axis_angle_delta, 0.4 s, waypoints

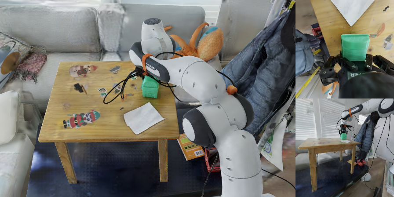R 719 57 43, -1 0 -100, 44 90 -1, 77. Camera -132 370 966, 62 -21 -76, -32 -95 1

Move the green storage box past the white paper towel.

position: 0.2 0.1 2.2; rotation: 0.04 -0.97 0.25 2.1; gripper: 3.6
